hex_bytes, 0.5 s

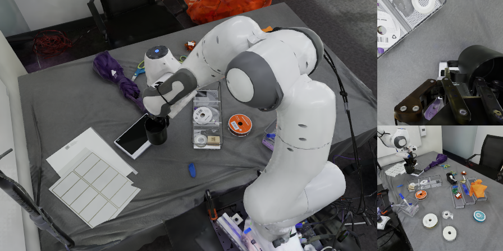R -94 990 683, 1 100 -2, -63 -1 -78, 31. Camera 1123, 0 83 55, 100 0 0

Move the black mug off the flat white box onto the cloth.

9FF822906800800800FEB
